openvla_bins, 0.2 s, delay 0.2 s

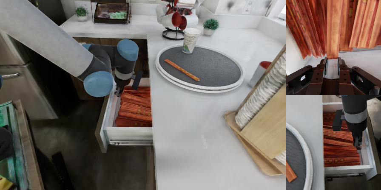R -119 -13 722, -24 52 82, -24 79 -57, 20. Camera 407, 3 -73 -69

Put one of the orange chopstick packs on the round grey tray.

128 128 128 128 128 128 1
